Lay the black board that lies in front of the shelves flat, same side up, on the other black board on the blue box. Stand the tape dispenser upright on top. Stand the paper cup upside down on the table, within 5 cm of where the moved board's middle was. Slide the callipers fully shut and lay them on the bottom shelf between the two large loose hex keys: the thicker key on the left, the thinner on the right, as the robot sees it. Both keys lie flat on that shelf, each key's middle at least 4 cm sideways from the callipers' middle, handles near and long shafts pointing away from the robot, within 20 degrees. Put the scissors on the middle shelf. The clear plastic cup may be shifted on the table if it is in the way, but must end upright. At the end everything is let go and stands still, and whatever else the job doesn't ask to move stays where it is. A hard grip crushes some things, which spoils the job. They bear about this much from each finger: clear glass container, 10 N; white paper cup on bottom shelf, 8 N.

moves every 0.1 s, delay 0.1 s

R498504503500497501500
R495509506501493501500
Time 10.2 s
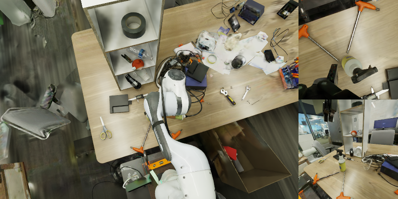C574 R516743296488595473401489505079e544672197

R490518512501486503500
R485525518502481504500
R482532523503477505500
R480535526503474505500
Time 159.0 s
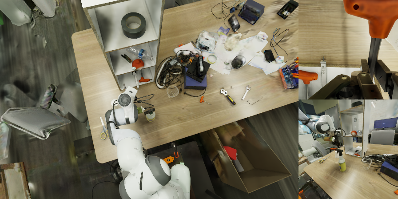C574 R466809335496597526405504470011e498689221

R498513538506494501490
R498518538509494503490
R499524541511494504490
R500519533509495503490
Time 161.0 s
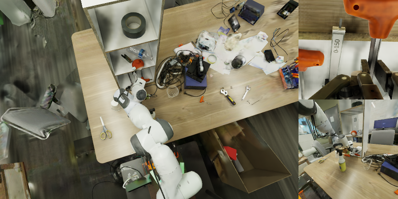C574 R469843379477584550407497464011e505723264

R478500540504498497490
R478502539504498498490
R480502540504498498490
R483501535503498498490
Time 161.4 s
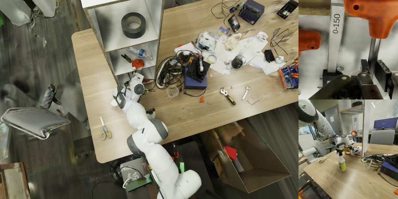C574 R465844389478583551407497464011e500732265

R484503529503498498490
R484504524503498497490
R484504520503498497490
R485504517503498497490
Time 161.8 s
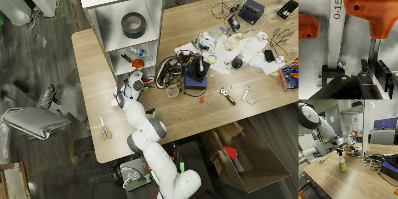C574 R463847396478583551407497464011e500740266

R487503513503498497490
R489502511503498497490
R489502510503498498490
R489503510502498498490
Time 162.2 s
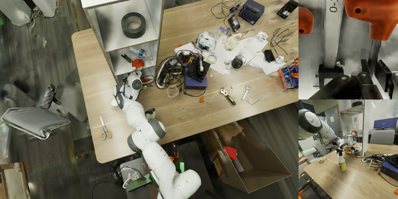C574 R461849399478582552407498464011e499746267

R489505509502498498490
R490504508502498497490
R491502507502498497490
R492500506502498497490
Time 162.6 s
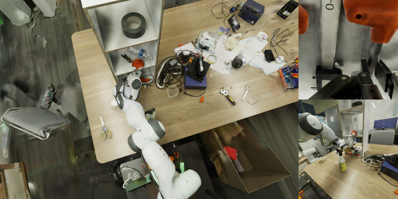C574 R460850400478582552407497464011e499749267

R493499505502498497490
R493498504502498497490
R494497503501498497490
R495497503501498498490
